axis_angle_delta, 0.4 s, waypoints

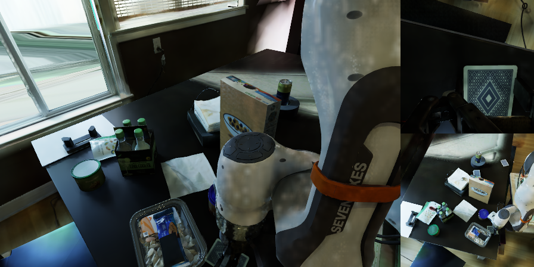R 286 286 7, 0 0 -100, -4 100 0, 66. Camera 193 510 545, 50 -64 -59, -80 -60 -4

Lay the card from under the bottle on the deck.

position: -0.2 0.1 1.9; rotation: -0.61 0.54 -0.58 0.1; gripper: 6.2
